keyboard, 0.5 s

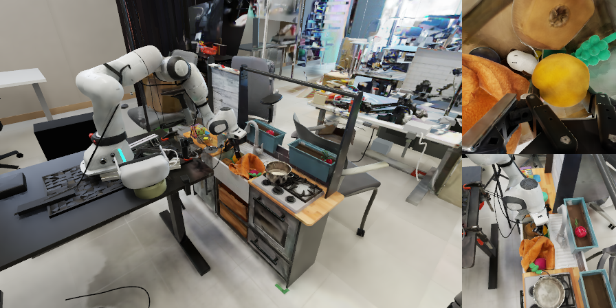R 50 807 1279, 24 97 1, -7 0 100, 52. Camera 890, 0 52 85, 100 0 0

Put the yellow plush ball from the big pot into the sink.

> d1 f1 x40
